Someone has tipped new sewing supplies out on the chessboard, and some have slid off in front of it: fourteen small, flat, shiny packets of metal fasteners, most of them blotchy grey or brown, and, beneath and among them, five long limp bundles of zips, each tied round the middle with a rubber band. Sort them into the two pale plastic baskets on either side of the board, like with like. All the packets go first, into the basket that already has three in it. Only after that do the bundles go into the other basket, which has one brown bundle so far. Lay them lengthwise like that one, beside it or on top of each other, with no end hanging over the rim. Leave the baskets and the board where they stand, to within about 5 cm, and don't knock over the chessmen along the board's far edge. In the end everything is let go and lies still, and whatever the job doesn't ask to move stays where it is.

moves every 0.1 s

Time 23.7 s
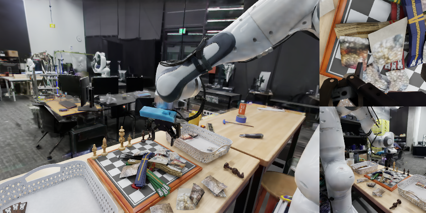C514 R512581406501600499410501543084e593466334

hold
hold
hold
R502509503502495504491
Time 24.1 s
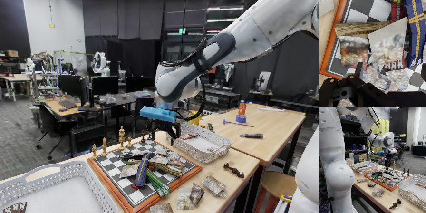C514 R512581406501600500410501543082e593466334

R505519506503489507491
R507529505503486508494
R508536501502485508500
R505535498501489506500
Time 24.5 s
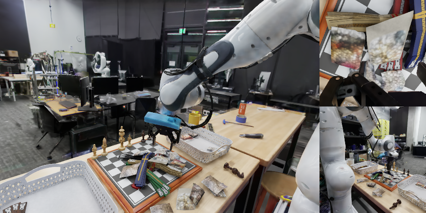C514 R512588409494600503406494532075e592466336

R503532496500493505500
R501527495500496503500
R500524496500498503500
R500520496
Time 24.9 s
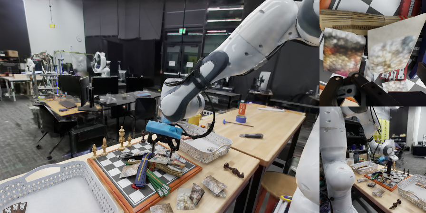C514 R512596409492600503405492529075e590467340

R501518497
R502514497
R503512497
R503508497
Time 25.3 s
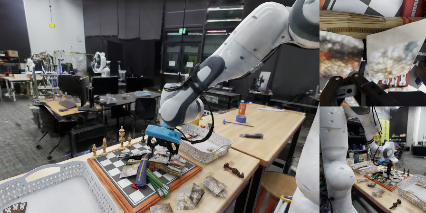C514 R511600409492600503405491529075e588468342

R504505497
R504502497
R504502497
R504502497
